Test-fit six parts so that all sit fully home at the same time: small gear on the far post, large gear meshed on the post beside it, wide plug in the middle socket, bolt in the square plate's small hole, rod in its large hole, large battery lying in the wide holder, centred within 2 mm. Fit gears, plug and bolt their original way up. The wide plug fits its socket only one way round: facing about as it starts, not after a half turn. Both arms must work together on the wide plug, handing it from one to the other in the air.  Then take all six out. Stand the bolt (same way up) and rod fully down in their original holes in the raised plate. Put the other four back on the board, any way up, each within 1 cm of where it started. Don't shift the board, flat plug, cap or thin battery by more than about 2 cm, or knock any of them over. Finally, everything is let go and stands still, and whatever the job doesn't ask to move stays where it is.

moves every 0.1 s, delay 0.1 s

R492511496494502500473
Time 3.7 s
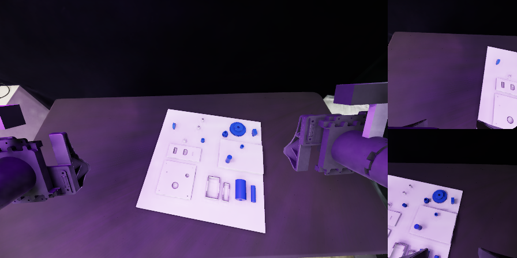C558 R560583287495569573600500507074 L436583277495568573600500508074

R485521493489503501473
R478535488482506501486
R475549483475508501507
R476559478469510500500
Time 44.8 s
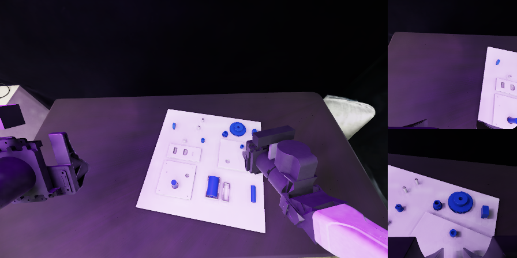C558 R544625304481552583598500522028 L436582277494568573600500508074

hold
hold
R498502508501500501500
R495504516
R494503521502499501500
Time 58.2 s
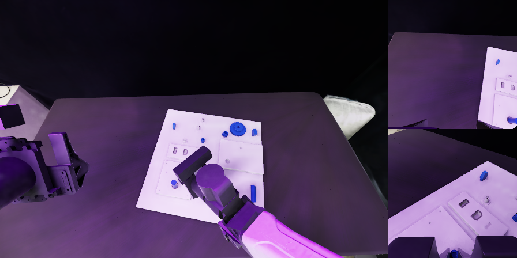C558 R493631288444551565576501565010 L436582277494568573600500508074

R503503497
R503503497
R503503497
R503503497
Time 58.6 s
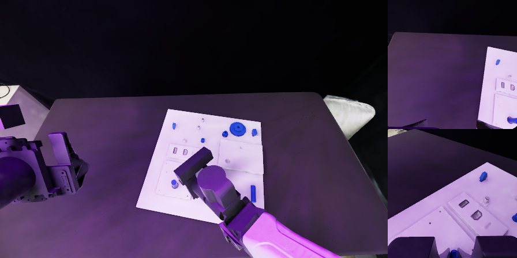C558 R493630288444550566576501565010 L436582277494568573600500508074

R503503497
R502503497
R502503497
R502503498
R503503498
R503503498
R502499498
R502495497499500499491
R502495498499500499516
R502495498499500499516
R502495498499500499515
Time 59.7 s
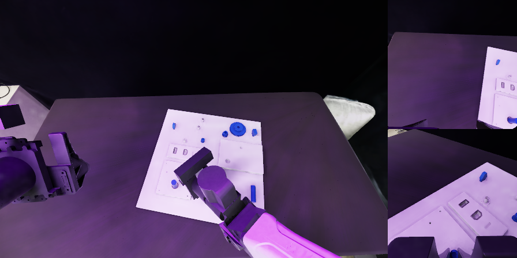C558 R494631288444551565576501565019 L436582277494568573600500508074

R498491502
R496488504503500503500
R495488505503500503500
R495488506504500503500
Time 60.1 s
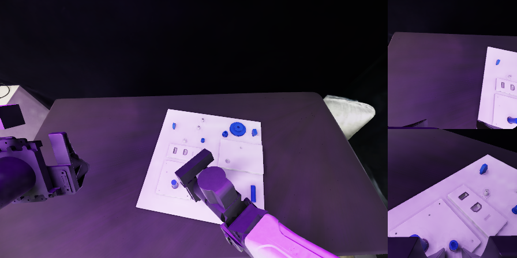C558 R495632286445554564576500565025 L436582277494568573600500508074

R495489505503500503500
R496481505504500504500
R496473505505500505500
R496468504506500505500
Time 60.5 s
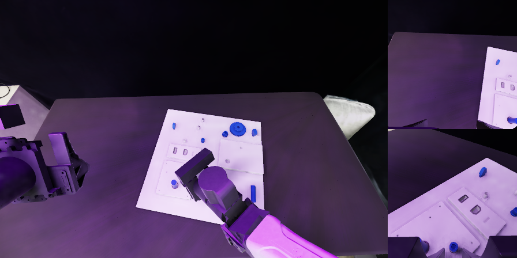C558 R495629287445552565576500565025 L436582277494568573600500508074

R496470503505499505500
R501477506504502504500
R505483509503505504500
R513487518500512503510
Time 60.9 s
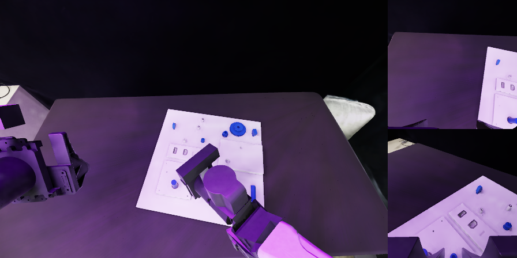C558 R494620288442544569576500565025 L436582277494568573600500508074

R522489527498519504510
R530492535496524503505
R532492539494527502500
R531494539493528501500
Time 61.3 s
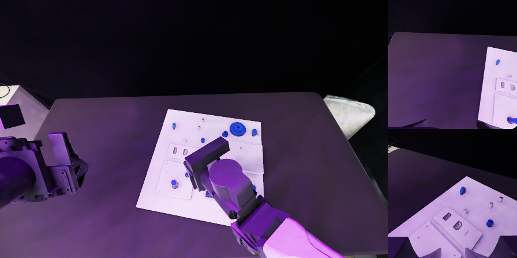C558 R501617294453544576586502552035 L436582277494568573600500508074

R531499537491528501500
R533509534488528499500
R536517531486529498500
R537520529485529498500
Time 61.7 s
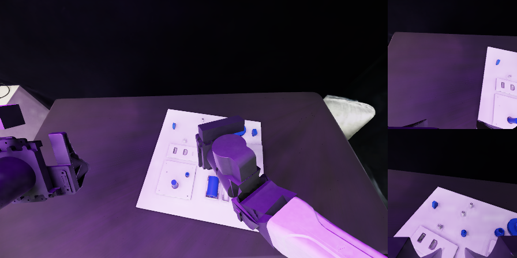C558 R509612306473546585596507527034 L436582277494568573600500508074

R537519529486529498500
R536518529486529498500
R536517528487528498500
R532526521486524498500
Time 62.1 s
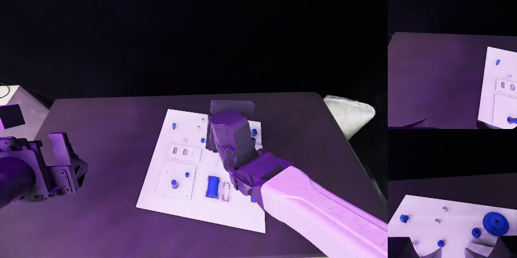C558 R519613315496554584600508500034 L436582277494568573600500508074

R530535515486520497500
R523546506485514496500
R518552500485509495500
R511540499489506496500
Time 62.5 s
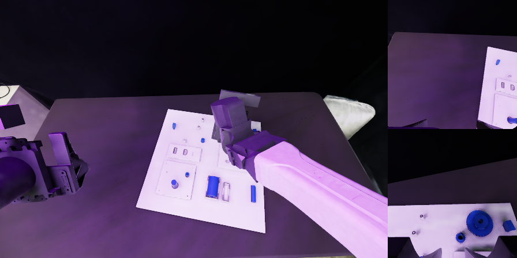C558 R526619320511563577598504482034 L436582277494568573600500508074

R506525501493504498500
R503511505498503500500
R502506507
R502506508
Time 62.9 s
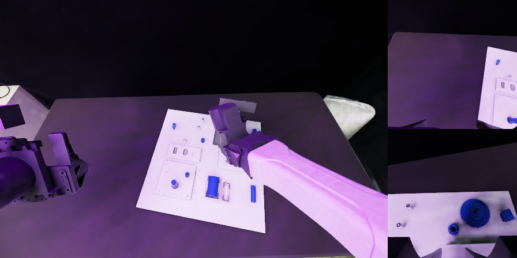C558 R528626318515568572598500480034 L436582277494568573600500508074

R502506508
R501506507
R501506504
R500503502
R499500502
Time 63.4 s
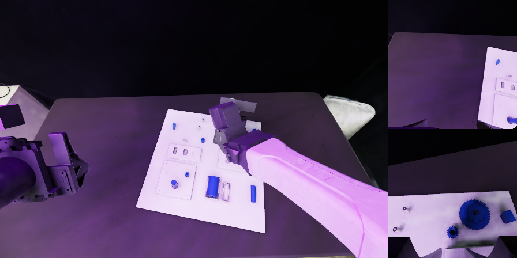C558 R529627319516569571597500478034 L436582277494568573600500508074

R499499502
R499499502
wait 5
R501503510
R503506516
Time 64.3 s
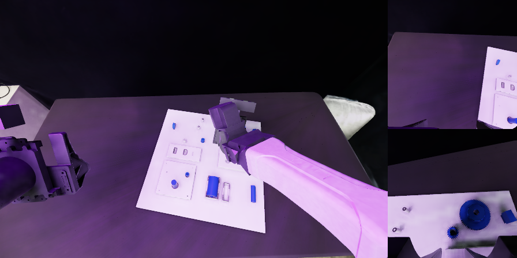C558 R529627320516568571597500478034 L436582277494568573600500508074

R504507520502500500500
R504508517
R501506513
R498505511501497500500
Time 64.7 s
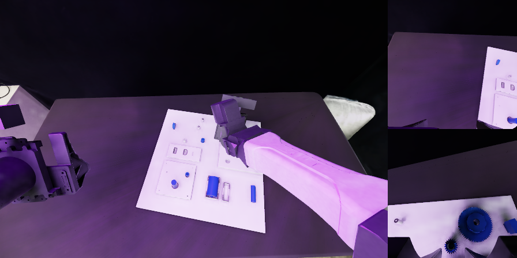C558 R531630325518568571597501474034 L436582277494568573600500508074

R497503509501497500500
R497504506500497500500
R498506503499496500500
R498508501499496499500
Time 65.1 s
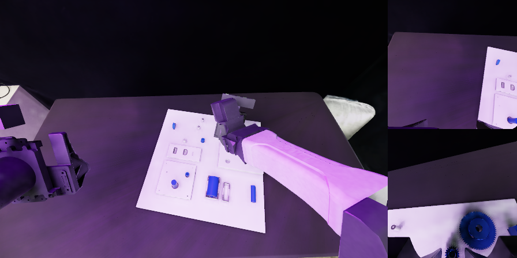C558 R531632328519567571597501474034 L436582277494568573600500508074

R498508500499496499500
R497506500499496500500
R497504499499496500500
R497503498499496500500
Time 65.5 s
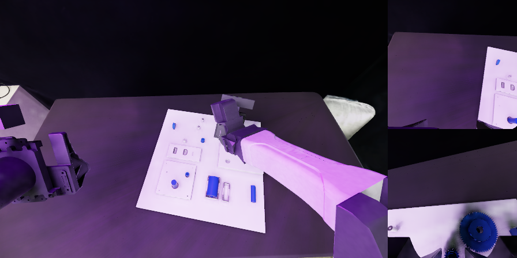C558 R531633328519567571597501474034 L436582277494568573600500508074

R497503498499496500500
R498503498498496500500
R498504498498497500500
R499504497
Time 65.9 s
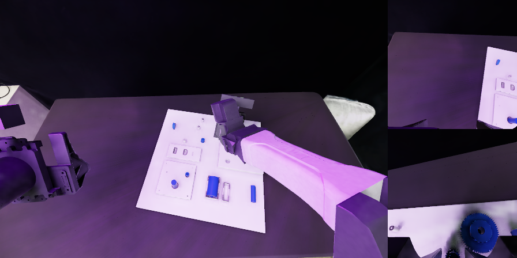C558 R531633328518567572597501476034 L436582277494568573600500508074

R499503498
R499503498
R500503498
R501502498
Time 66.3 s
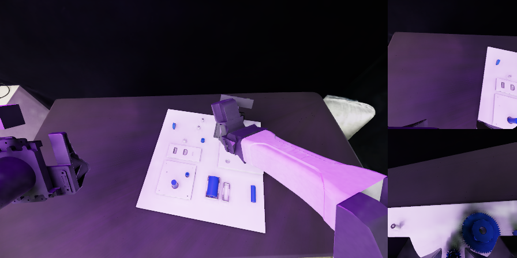C558 R530633328516568572597501477034 L436582277494568573600500508074

R501502498
R501502498
R501502498
R501502498
R501502498
R501501498
R501501498
R501501498
R501501498
R501501498
R501501498500500499466
R501501499500500500466
R500501499500500500480
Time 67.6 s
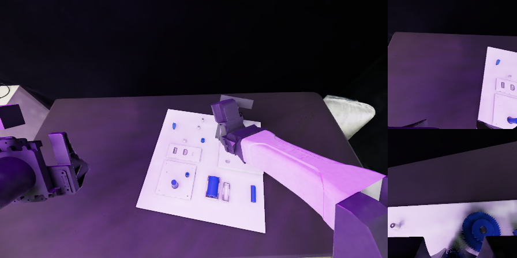C558 R530634328516568571597501477019 L436582277494568573600500508074

R500501499500500500484
R500501499500500500483
R500501499500500500484
hold
hold
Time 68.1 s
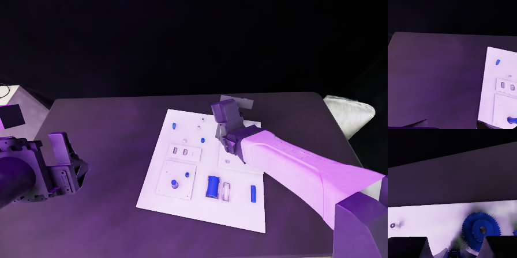C558 R530634328516568572597501477017 L436582277494568573600500508074

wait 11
R500493500501500500490
R499485501502500501490
R498476503504499501490
R496468505506499502490
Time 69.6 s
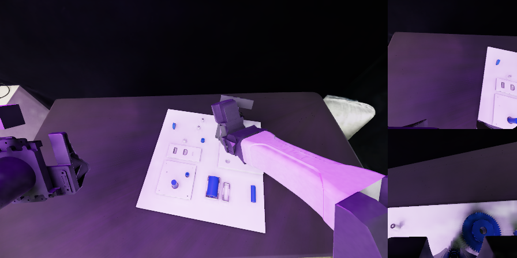C558 R530634328516568572597501477017 L436582277494568573600500508074

R488454511510494503490
R479440519514489504490
R468438528516483504490
R460441536517478504490
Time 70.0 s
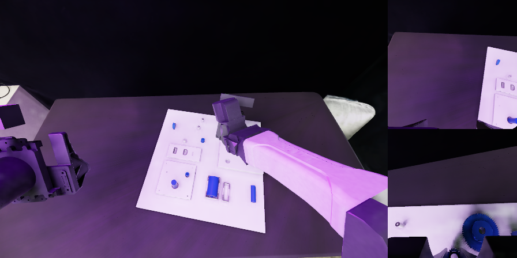C558 R530631328513567573598501481017 L436582277494568573600500508074

R463448535516482504490
R458450539517480504490
R454457540516477503490
R454468538514476503490
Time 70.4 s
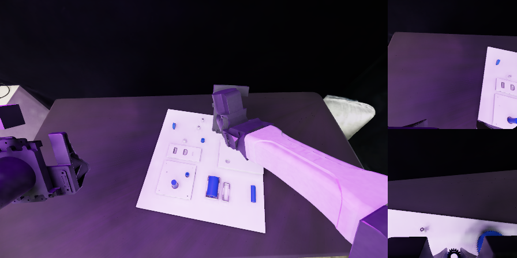C558 R523623334500562578600503498017 L436582277494568573600500508074

R456478535512477502490
R464489526508483501490
R471493521507488501490
R476492518507491502490
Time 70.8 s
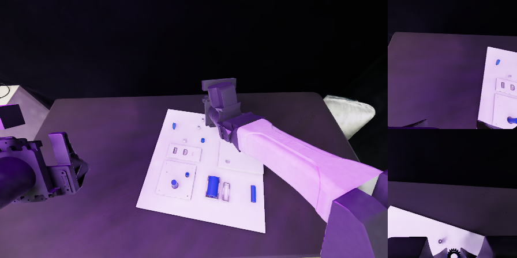C558 R515624339487561578599502515017 L436582277494568573600500508074

R480486517508494502490
R482483518508496503490
R482482518508497503490
R482483518508497503490
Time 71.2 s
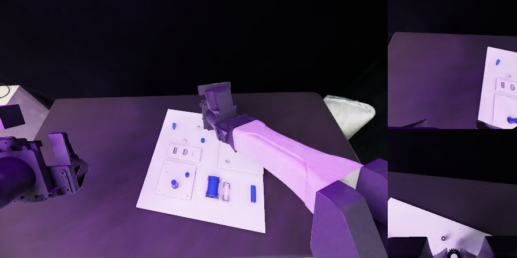C558 R514628339485563576598501519017 L436582277494568573600500508074

R482484518508497503490
R483486517508497503490
R484486518508497503490
R484483518508497503490
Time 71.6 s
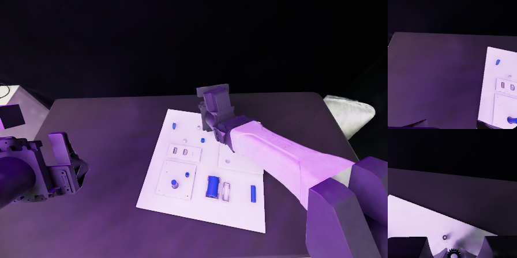C558 R513631338485564575598501519017 L436582277494568573600500508074

R484480519509497504490
R484478519509497504490
R484477519509498504490
R484477519509498504490
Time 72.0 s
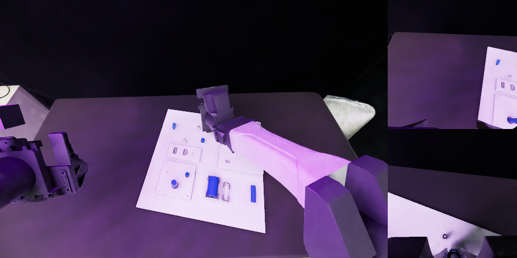C558 R513632338485565575598501519017 L436582277494568573600500508074

R484476519509498504490
R486478517508498504490
R490484512506498503490
R495492506504499501490
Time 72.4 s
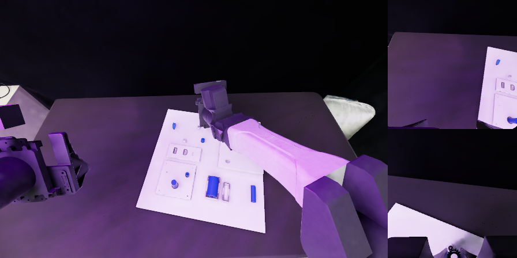C558 R510627342482560578598502521017 L436582277494568573600500508074

hold
R501504499
R502505498
R502504498
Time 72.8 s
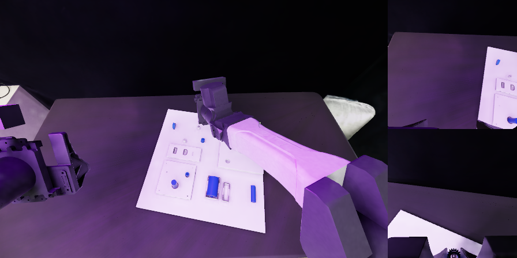C558 R509625344481557580598502522017 L436582277494568573600500508074

R502503498
R502502498
R501502498
R501502498
R501502498
R501502498
R501506497498500499490
R502509497
R502509497
R502511497497500499490
R502513497497500499490
R502514497497500499490
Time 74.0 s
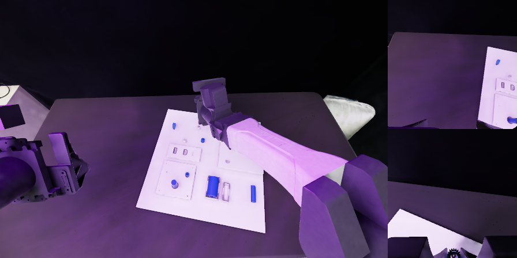C558 R509626344481558579598502522017 L436582277494568573600500508074

R502513497497500499490
R502511497
R501510498
R501509498
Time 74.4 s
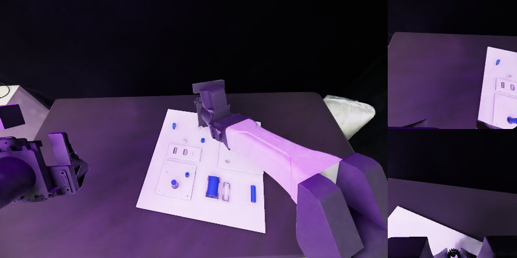C558 R509629343481559579598502522017 L436582277494568573600500508074

R502508498
R501507498
R501506498
R501507498
R501507498
R501506498
R502506498
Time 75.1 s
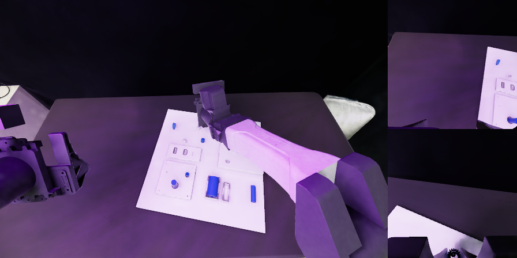C558 R509629343481559579598502522017 L436582277494568573600500508074

R502506498
R502505497
R502505497
R502505497
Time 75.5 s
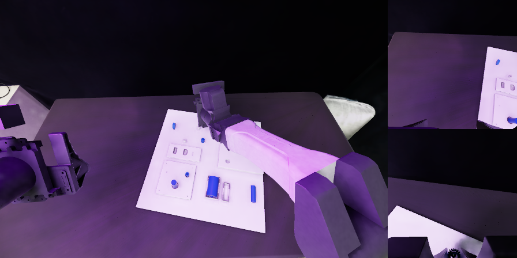C558 R509630344481558579598502522017 L436582277494568573600500508074

R502504497
R502504497
R502504497
R502504497
R502504497
R502504497
R502504497
R502504497
R501504497
R501504497
R501506499496500498490
R501509501494500497490
R500509501493500497490
R500510502492500497490
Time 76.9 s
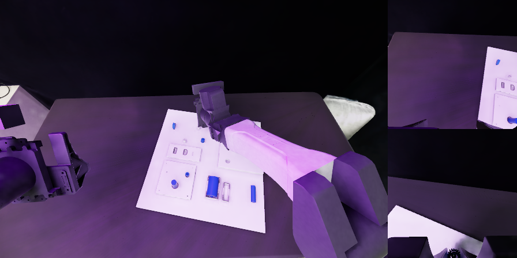C558 R509631344481560578598502522017 L436582277494568573600500508074

R500505502492500497490
R500501502493500497490
R499500502495500498490
R499500502497500499490
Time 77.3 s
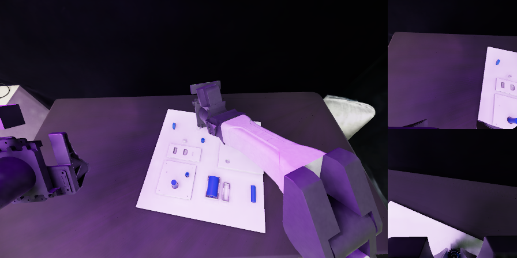C558 R509634344483565574598500522017 L436582277494568573600500508074

hold
R499499502
R499499502
R499499502
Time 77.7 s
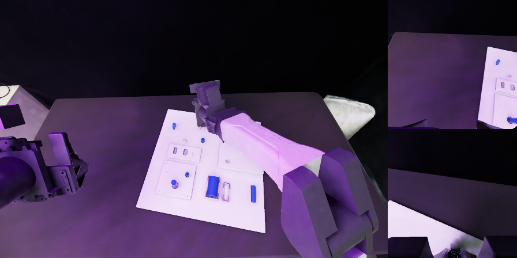C558 R509634344484567573598500522017 L436582277494568573600500508074

R499499502
R499499502
R499499502
R499499502
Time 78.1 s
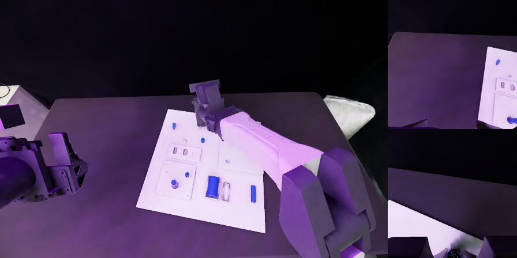C558 R509634344484568572598500522017 L436582277494568573600500508074

R499499501
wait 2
R499494501
R499489502502500501490
R499490501502500501517
R499490501502500501517
R499490501502500501516
R498488503503500501500
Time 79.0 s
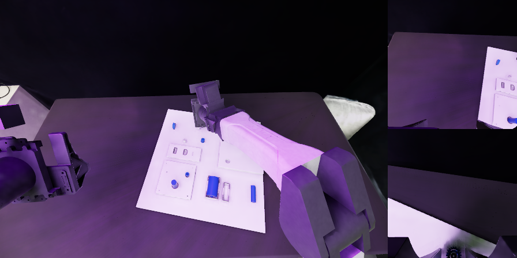C558 R509635343484569571598500522034 L436582277494568573600500508074

R498485505504500502500
R498486505504500502500
R498486505504500501500
R498486505504501501500
R498476505505501502500
R498467505506500503500
R499460506507500503500
R498453505508500503500
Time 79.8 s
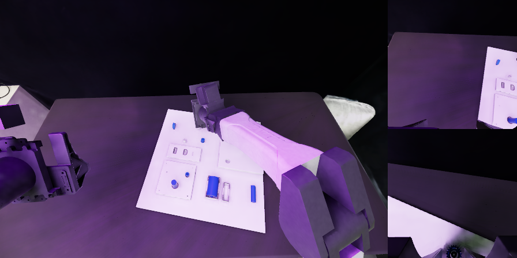C558 R509635343484569570597500522033 L436582277494568573600500508074

R498449505508500504500
R498450504508500504500
R510458497507501503500
R522465491506501502500
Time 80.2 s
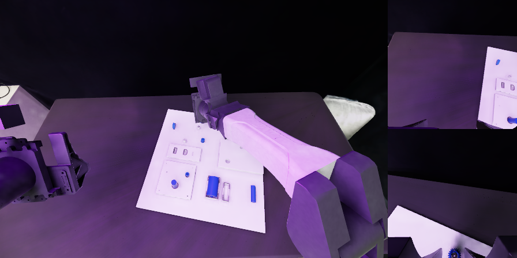C558 R508626344483565574597501522033 L436582277494568573600500508074

R543474481503502501517
R557478481502502500517
R566480480502502500509
R565479480502501500500
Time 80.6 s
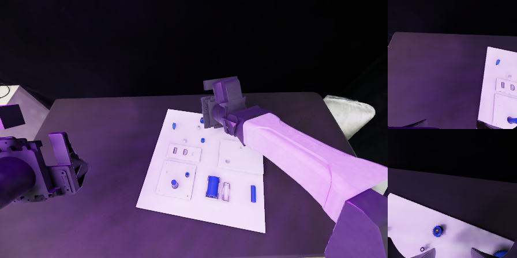C558 R521624335485569571598501519051 L436582277494568573600500508074

R555482481503499500500
R545485483502498499500
R530497490501497499500
R519508495499496499500
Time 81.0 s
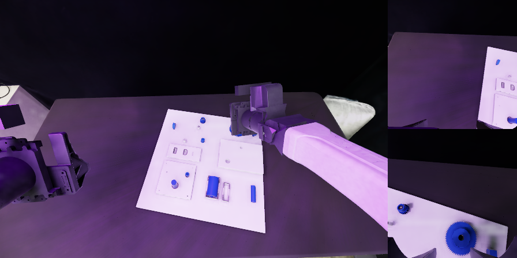C558 R541623327489572569599501515050 L436582277494568573600500508074

R509507499500497499500
R503503501501497500500
R501501502
R501501502
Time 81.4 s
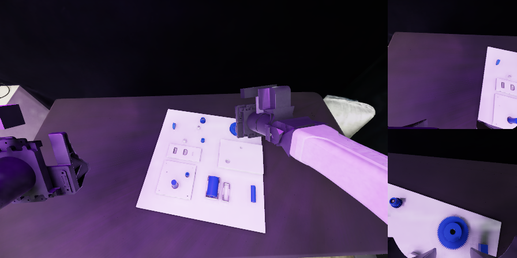C558 R544624326488573567599501517050 L436582277494568573600500508074

R502501502
R503501502
R502500502
R502499503
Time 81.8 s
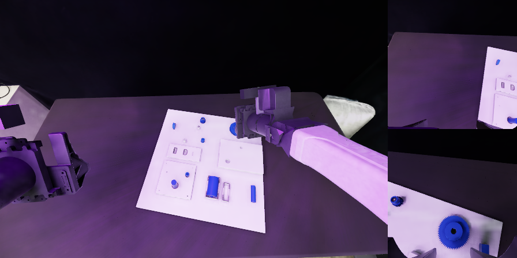C558 R544625326487573567598501518050 L436582277494568573600500508074

R501498503
R500498502
hold
hold
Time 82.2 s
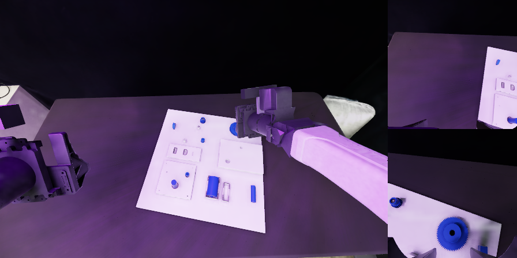C558 R544624326487572568598500519050 L436582277494568573600500508074

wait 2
R498505507501500500500
R496508514
R494510519
R495509516
R494504517502500500500
